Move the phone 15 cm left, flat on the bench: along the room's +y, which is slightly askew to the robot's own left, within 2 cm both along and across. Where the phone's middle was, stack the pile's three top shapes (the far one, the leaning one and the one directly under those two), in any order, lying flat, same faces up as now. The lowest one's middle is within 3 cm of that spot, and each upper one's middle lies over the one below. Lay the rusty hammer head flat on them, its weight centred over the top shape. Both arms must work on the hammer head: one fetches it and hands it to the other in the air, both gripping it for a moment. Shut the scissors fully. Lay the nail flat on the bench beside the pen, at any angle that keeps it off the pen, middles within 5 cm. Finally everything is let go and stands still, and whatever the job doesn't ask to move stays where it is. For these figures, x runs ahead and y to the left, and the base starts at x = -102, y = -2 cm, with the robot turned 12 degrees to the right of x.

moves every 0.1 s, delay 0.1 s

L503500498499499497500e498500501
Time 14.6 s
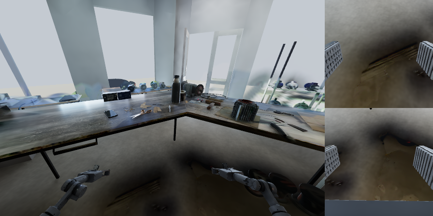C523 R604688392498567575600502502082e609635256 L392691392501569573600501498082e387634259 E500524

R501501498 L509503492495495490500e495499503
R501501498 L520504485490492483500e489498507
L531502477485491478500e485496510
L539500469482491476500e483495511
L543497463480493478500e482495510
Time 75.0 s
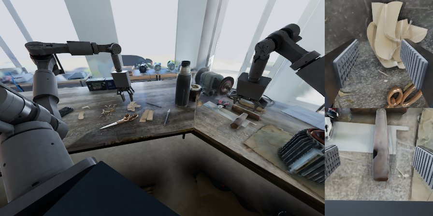C535 R607584369538586532564500423081e618537289 L440604418508600499598492483050e377519372 E529536

hold
hold
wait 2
L499504499
L499508499
L499508499
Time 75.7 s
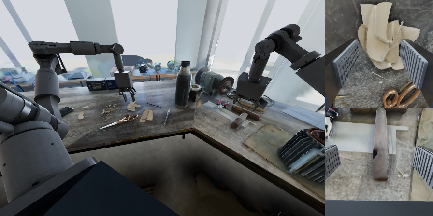C535 R607584369538586532564500423081e618537289 L442605418508600498598491482050e379519373 E529536

L499507499
L499506499
L499506499
L499506499500501501500
L499505499
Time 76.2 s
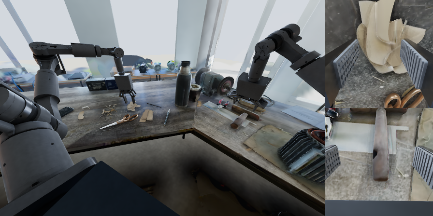C535 R607584369538586532564500423081e618537289 L442609418508600498598492482050e379519373 E529536

L500505500
L500505500
L499503499
L499503499
L499504500
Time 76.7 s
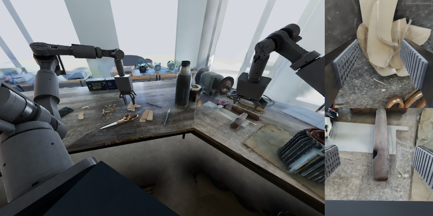C535 R607584369538586532564500423081e618537289 L441611417508600498598492481050e379520374 E529536

L499505500
L500505500
L500505500
L499504499
L499504499
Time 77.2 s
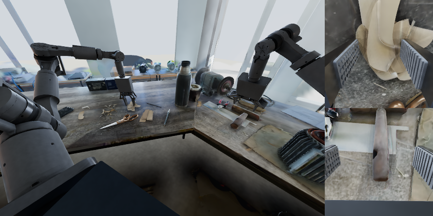C535 R607584369538586532564500423081e618537289 L441613418508600498598492481050e379520374 E529536

L500502500
hold
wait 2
L499500500500500500495
L499500500500500500495
L500500500500500500490
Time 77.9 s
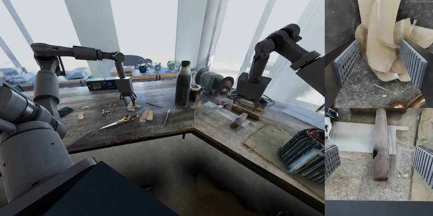C535 R607584369538586532564500423081e618537289 L441614417508600498598492481047e379520374 E529536

L500500500500500500490
L499500500500500500490
L500500500500500500490
L500500500500500500490
L499500500500500500495
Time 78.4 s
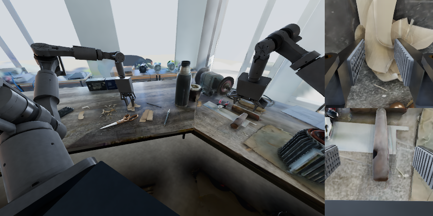C535 R607584369538586532564500423081e618537289 L441614417508600498598492481035e379520374 E529536

L499500500500500500495
L500494500500500500495
L500488500500500500505
L500486500
L501486500
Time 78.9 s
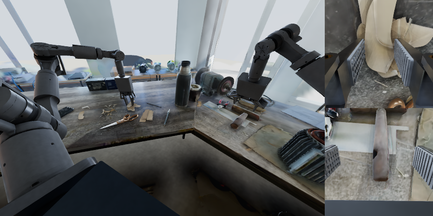C535 R607584369538586532564500423081e618537289 L441612417507600498598493481035e380520374 E529536

L500485500
L500485501
L501491501
L501497500
hold
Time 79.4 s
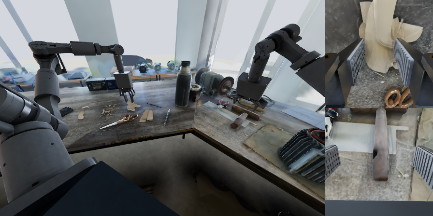C535 R607584369538586532564500423081e618537289 L441606417507600498598493481035e379519373 E529536

hold
L493500500500498500500e494501497
L475498499500494500500e481503490
L452497495500489501500e465507480
L432498490500485502500e452511469
L419499483500481502500e445515459
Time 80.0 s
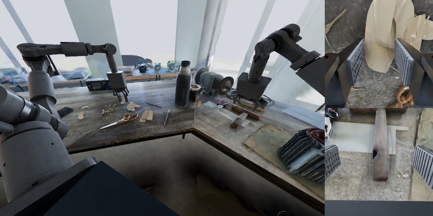C535 R607584369538586533564500424081e618537289 L427605416506600499599494492035e369521367 E529536

L413501475500478502500e443518450
L411504466500478502500e445521443
L419505461500478501500e452525440
L428507459500479502500e461524442
L442508461500482502500e471521448
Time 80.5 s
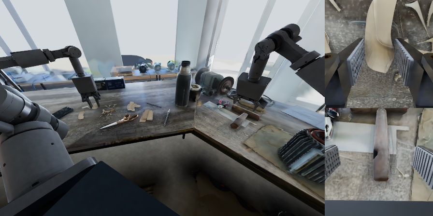C535 R607584369538586533565500424081e618537289 L384606400502600500595498530035e343531342 E529536

L458506468500486501500e481517459
L476504480500492500500e489510475
L491502492500497500500e496504490
L498500498
hold
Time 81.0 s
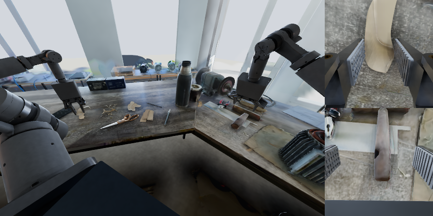C535 R607584369538586533564500424081e618537289 L368608389500600500589500546035e335537326 E529536

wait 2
L501503500
L501505500
L500505500
L500505500
L500505500
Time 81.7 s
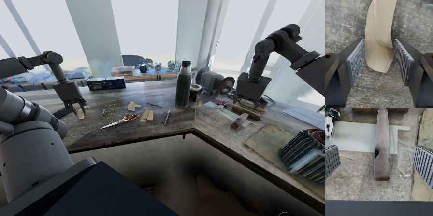C535 R607584369538586533564500424081e618537289 L369610389500600500589500546035e335537326 E529536

L500504500
L500504500
L500504500
L500505500
L500505500
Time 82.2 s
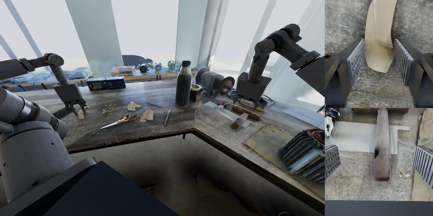C535 R607584369538586533564500424081e618537289 L369612389500600500589500546035e335537326 E529536

L500504500
L500504500e500494499
L500504500e500494499
L499502499
hold
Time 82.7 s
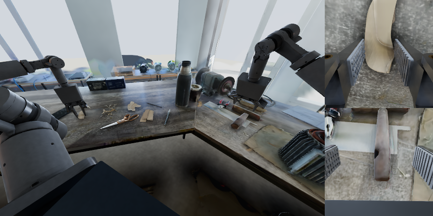C535 R607584369538586533564500424081e618537289 L368614389500600500588500547035e335536325 E529536

hold
hold
L500500500500500500516
L500499500500500500516
L500498500500500500513
hold
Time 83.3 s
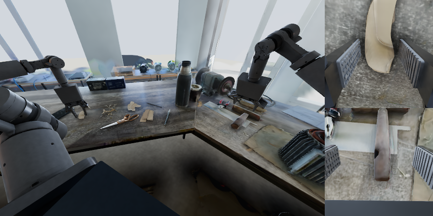C535 R607584369538586533564500424081e618537289 L368614389500600500589500547048e335536325 E529536

L500493500
L500487500
L501491501
L501491501
L500488500
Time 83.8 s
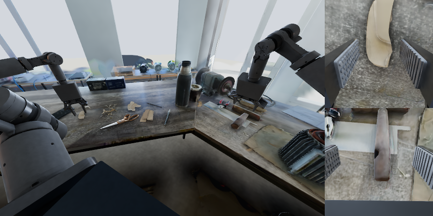C535 R607584369538586533564500424081e618537289 L369610389500600500589500546049e335536325 E529536

L500491501
L501491501
L501488500
L500491501
L500497501e501494500
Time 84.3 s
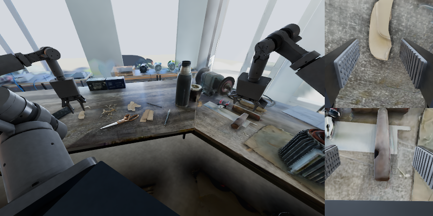C535 R607584369538586533564500424081e618537289 L368605389500600500589500546049e335535326 E529536

Le500494500
hold
hold
hold
R500504502e501499499
R501514504500499499500e504497498
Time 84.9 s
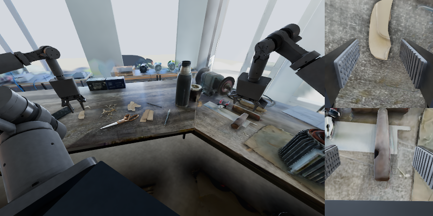C535 R607584369538586533565500424081e619536288 L368604389500600500589500546049e336534326 E529536

R504525504e510494496
R508534502e513491494
R513537499500501500500e514491493
R516532496500502500500e513492494
R513520496e508494496
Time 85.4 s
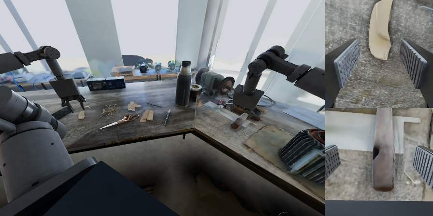C535 R610599370538586533565501424081e623533286 L368604389500600500589500546049e336534326 E529536

R506507499e502497499
hold
hold
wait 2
R500504500500501500482
R500507500500501500482
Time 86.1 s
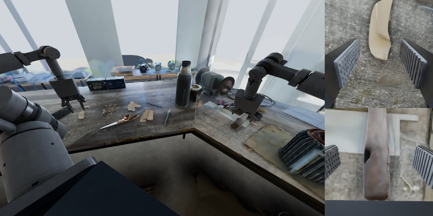C535 R612603370539586533564500423080e625532285 L368604389500600500589500546049e336534326 E529536

R500508501500500500486
R501507501
R501506500499500500506
R500506500
R500506500
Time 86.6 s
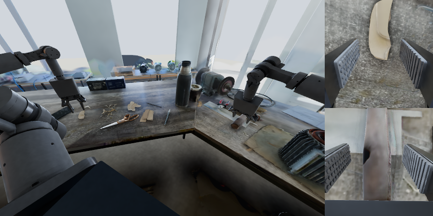C535 R612606370539586532563500423062e625534286 L368604389500600500589500546049e336534326 E529536

R500505500
R500504500
R500505500
R500503500
R500503499
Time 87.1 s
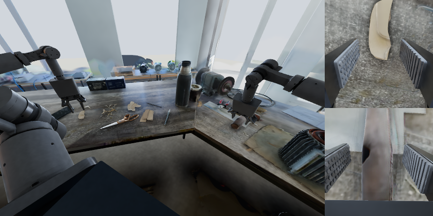C535 R612609370539587532564500423062e624535286 L368604389500600500589500546049e336534326 E529536

R500504499
R501505500
R500505500
R500505500
R500505500
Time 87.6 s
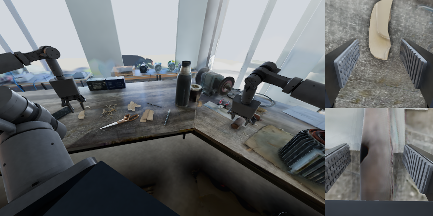C535 R612611370539587532563500423062e625536286 L368604389500600500589500546049e336534326 E529536

R500504500
R501502500
hold
hold
hold
R500500500500500500460
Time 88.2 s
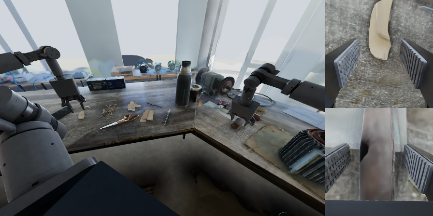C535 R612612370539587532564500423062e624537286 L368604389500600500589500546049e336534326 E529536

R500500499500500500460
R500500500500500500460
R500500500500500500461
R500500500500500500461
R500500500500500500461
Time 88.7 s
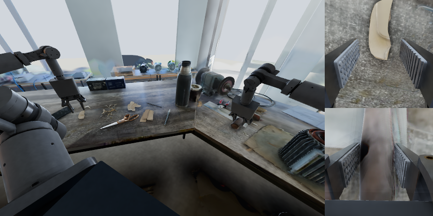C535 R612612370539587532564500423039e624537286 L368604389500600500589500546049e336534326 E529536

R500494500
R500488500
R501490499
R500488501
R500486501
R500488501
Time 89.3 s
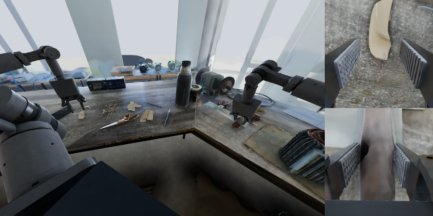C535 R612609369539587531563499423039e624535286 L368604389500600500589500546049e336534326 E529536

R500488501
R500486501
R500488501
R501494501
R501498501
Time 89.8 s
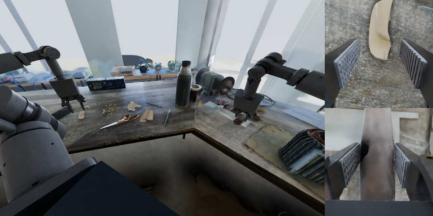C535 R612603369539587531563499423039e623532286 L368604389500600500589500546049e336534326 E529536

hold
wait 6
R479498504500495500490e492500503
R426493511500482501490e468498510
R363488512500467502490e441497515
R322485501501457502490e421496514
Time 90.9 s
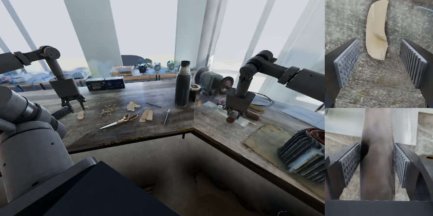C535 R593601372532587537576500435039e615531288 L369604389500600500589500546049e336534326 E529536

R388491495501473501490e450498507
R396493482500475499490e451498503
R380493472500470498490e440499499
R399495471500474500490e453499497
R456498485501489500490e481500498
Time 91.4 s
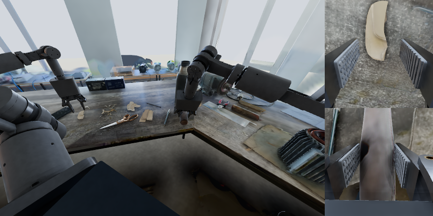C535 R523596365505587549599501490039e585530291 L368604389500600500589500546049e336534326 E529536

R496500498
hold
hold
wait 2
L503499502e502499504
L511498507499502499500e504497511
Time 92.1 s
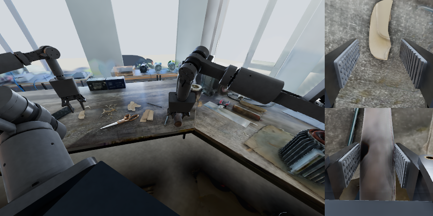C535 R519596363504587550600499493039e581530291 L369604389500600500589500546049e336534327 E529536

L522497514498503498500e509495522
L533495520498504498500e514492531
L544493523498506498500e520490539
L554491526498508498500e527487545
L564489527497508497500e535485550
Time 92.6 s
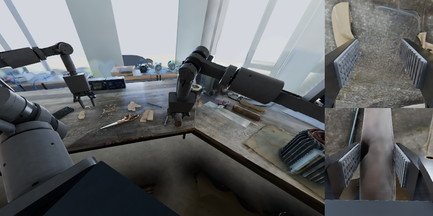C535 R519596363504587550600499493039e581530291 L385602398503600496592498539049e344530341 E529536

L573487524497509497500e543483552
L581485521497510498500e551481552
L587485516496510499500e560480550
L592486510496510499500e567479546
L596484503497510499500e572478539
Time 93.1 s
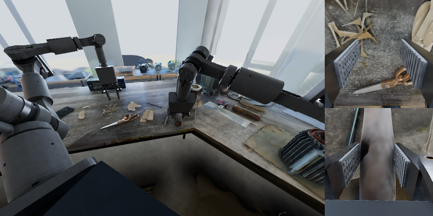C535 R519596363504587550600499493039e581530291 L425595408507599489597496524049e369520366 E529536

L597485494497510500500e577479532
L597486486497510500500e580480524
L595488479498509501500e581481515
L590490472498509501500e580483507
L584492466498509501500e577486500
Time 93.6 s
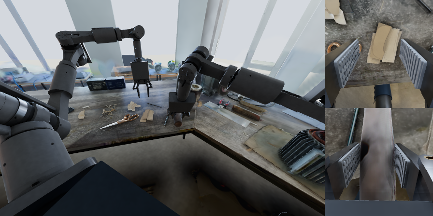C535 R519596363504587550600499493039e581530291 L475587402505598482600497508049e408510379 E529536

L576495464499508502500e572488494
L567497462499507502500e566490489
L558498463499506501500e557493487
L547499466499505501500e547495486
L537501471500504501500e538497487
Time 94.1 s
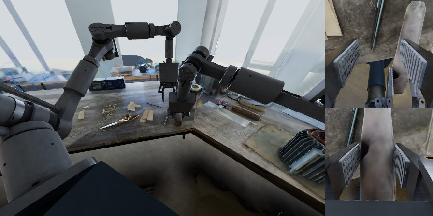C535 R519596363504587550600499493039e581530291 L511585383500598479600499496049e441505376 E529536

L526502479500503501500e528498489
L515501487e517499493
L506500495e507500497
hold
hold
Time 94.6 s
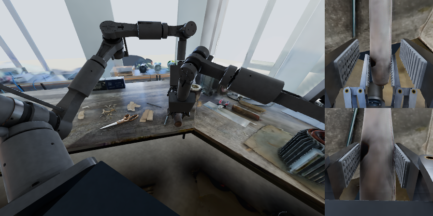C535 R519596363504587550600499493039e581530291 L520586375498598479600500492049e452504372 E529536

hold
hold
L500505500500500500514
L500510499500500500514
L500510498500500501510
L500509499
